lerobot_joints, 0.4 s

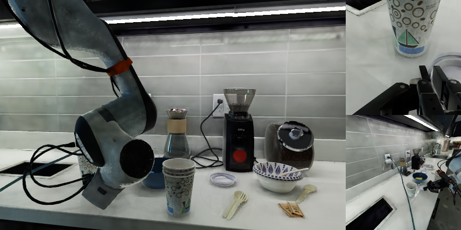R joints 3 14 4 -143 86 118 25, 413 261 57, 0 91 -42, 100 0 -1, 9. Camera 271 -414 319, 51 86 -10, 86 -51 -1
{"j1.pos": 3.2, "j2.pos": 14.0, "j3.pos": 4.4, "j4.pos": -143.4, "j5.pos": 86.4, "j6.pos": 117.6, "j7.pos": 25.5, "grip.pos": 11}

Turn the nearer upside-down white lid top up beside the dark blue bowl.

{"j1.pos": 6.1, "j2.pos": 6.6, "j3.pos": 5.2, "j4.pos": -145.9, "j5.pos": 80.0, "j6.pos": 125.9, "j7.pos": 31.6, "grip.pos": 0}
